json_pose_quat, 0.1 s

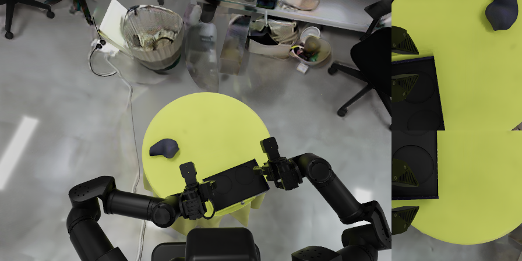R 399 -229 128, 34 12 -93, 33 -94 0, 33. L 326 2 144, 35 -16 -92, 18 -95 24, 33. Camera 71 42 1279, 40 0 -92, -2 -100 -1
{"right": {"position": [0.399, -0.229, 0.128], "rotation": [0.032, -0.969, -0.166, -0.179], "gripper": 0.033}, "left": {"position": [0.326, 0.002, 0.144], "rotation": [0.104, 0.974, 0.112, 0.165], "gripper": 0.033}}

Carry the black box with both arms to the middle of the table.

{"right": {"position": [0.398, -0.232, 0.126], "rotation": [0.027, -0.970, -0.170, -0.169], "gripper": 0.032}, "left": {"position": [0.322, 0.019, 0.125], "rotation": [0.010, 0.974, 0.153, 0.165], "gripper": 0.032}}
